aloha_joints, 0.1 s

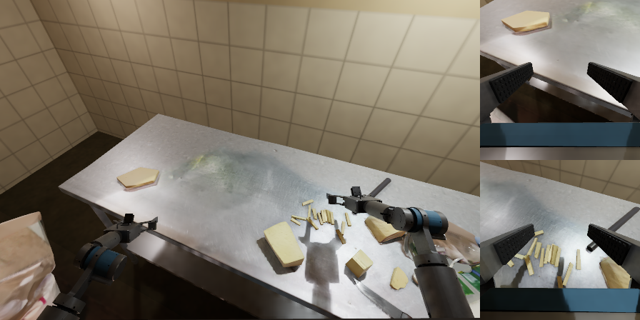R joints 112 -76 -87 -79 18 54 -8, 632 -398 126, 74 0 -67, 1 -100 1, 92. L joints -80 -90 104 -100 17 45 -19, 570 391 61, 73 0 -68, -1 -100 -2, 93. Torso joints 311. Base. Camera 51 1 863, 73 0 -68, 0 -100 -1
[-1.394, -1.567, 1.819, -1.745, 0.299, 0.780, -0.334, 0.99, 1.953, -1.324, -1.516, -1.371, 0.308, 0.940, -0.140, 0.99, 0.311, 0.000, 0.000, 0.000]

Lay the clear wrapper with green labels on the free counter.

[-1.393, -1.567, 1.819, -1.745, 0.299, 0.780, -0.334, 0.99, 1.917, -1.312, -1.515, -1.427, 0.295, 0.960, -0.140, 0.96, 0.311, 0.000, 0.000, 0.001]
